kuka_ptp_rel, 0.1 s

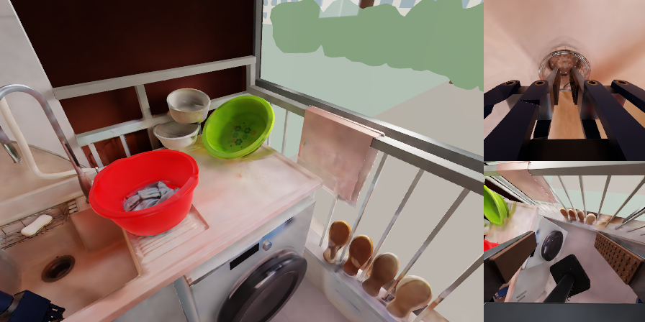R joints 98 -38 -144 -54 -144 -81, 246 -505 617, 55 1 -84, -51 -79 -35, 75. L joints 67 15 -88 19 -23 128, 284 534 54, 6 -33 -94, 99 17 0, 14. Torso joints 149. Base. Camera 15 -1 868, 81 1 -58, 0 -100 -1

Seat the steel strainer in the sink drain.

L: PTP_REL {A1 0.10, A2 1.13, A3 0.82, A4 0.03, A5 0.32, A6 0.00}
L: GRIP(14.3)
